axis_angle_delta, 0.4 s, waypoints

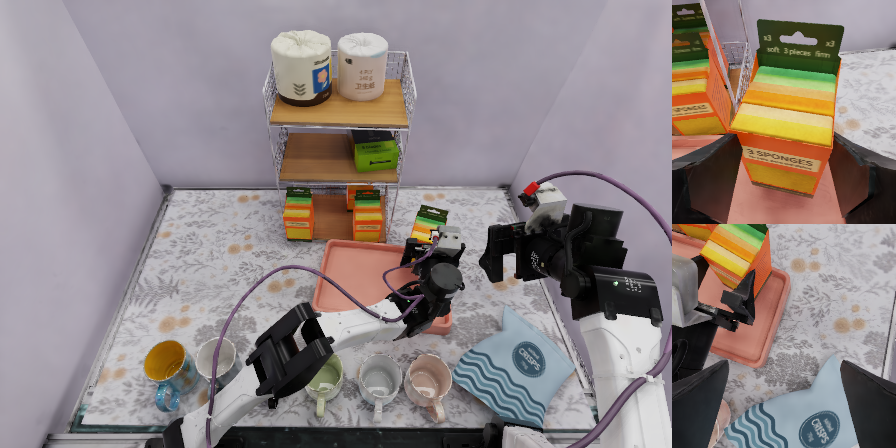R 293 -312 294, 79 17 -59, 21 -98 0, 90. L 413 -200 172, 100 -10 -1, -10 -99 -3, 69. Camera -97 12 862, 64 0 -77, 0 -100 0

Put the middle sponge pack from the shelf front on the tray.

left position: -0.8 -1.6 -2.8; rotation: -0.13 0.04 -0.99 2.3; gripper: 2.7
